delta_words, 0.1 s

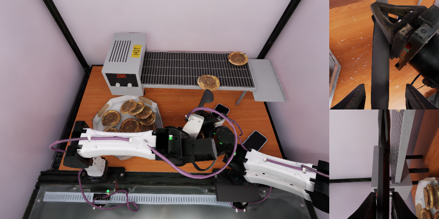R 131 624 373, -35 3 93, -3 100 -4, 14. L 90 598 255, 31 70 64, 91 -4 -41, 40. Camera 851, -1 85 52, 100 2 0

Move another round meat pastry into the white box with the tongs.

R up 3 near 1 tipaway 0 close 14 L left 2 down 7 away 11 tipaway 2 ccw 1 tipleft 1 close 1
